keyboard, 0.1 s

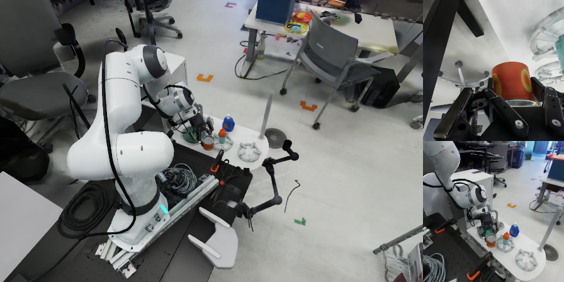R -25 1046 822, 44 75 -50, 74 1 67, 62. Camera 1154, 0 78 62, 100 0 0

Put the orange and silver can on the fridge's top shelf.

> x40
